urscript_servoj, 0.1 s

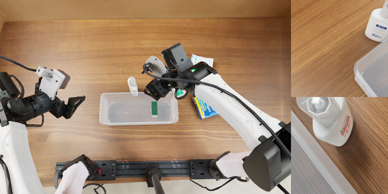R joints 30 94 72 -41 -20 -13, 310 -1 156, 19 51 -84, 75 -62 -21, 77. L joints 30 66 64 -66 42 58, 256 268 249, 57 -45 -68, -61 -79 2, 89. Camera 61 30 788, 30 -1 -95, -1 -100 0
servoj([0.5250, 1.6491, 1.2548, -0.7129, -0.3526, -0.2208]) # right
rq_move(51) # right
servoj([0.5168, 1.1463, 1.1092, -1.1602, 0.7372, 1.0205]) # left
rq_move(17) # left

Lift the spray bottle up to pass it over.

servoj([0.4518, 1.7180, 1.3041, -0.6964, -0.5717, -0.5191]) # right
rq_move(52) # right
rq_move(18) # left
